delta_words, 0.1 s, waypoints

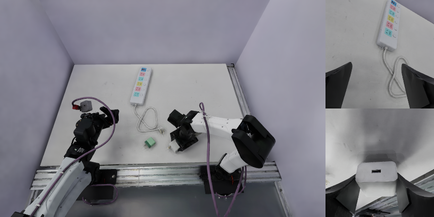R 89 832 272, -1 100 1, 53 1 -85, 56. L -253 705 387, 9 24 97, 87 -48 4, 87. Camera 857, 1 86 51, 100 -2 0

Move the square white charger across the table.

R left 5 down 7 away 1 tipnear 1 close 41 L right 0
